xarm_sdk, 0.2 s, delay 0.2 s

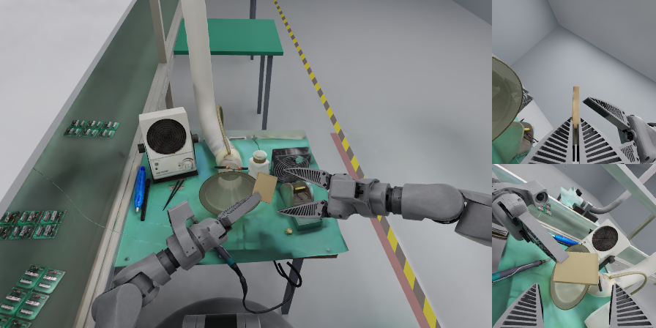R 558 -164 211, 46 79 -40, 80 -18 58, 93. L 554 -85 194, 57 -80 18, -63 -29 72, 4. Camera 14 -24 816, 73 -5 -68, -4 -100 3
right.set_servo_cartesian([558.4, -164.1, 211.1, 124.8, -45.4, 123.3])
right.set_gripper_position(656)
left.set_servo_cartesian([554.4, -84.5, 194.2, 75.7, -42.2, 45.4])
left.set_gripper_position(30)

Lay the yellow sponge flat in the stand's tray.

right.set_servo_cartesian([554.6, -156.1, 211.6, 123.4, -46.7, 125.0])
right.set_gripper_position(659)
left.set_servo_cartesian([555.4, -75.9, 190.8, 75.5, -38.5, 46.1])
left.set_gripper_position(27)
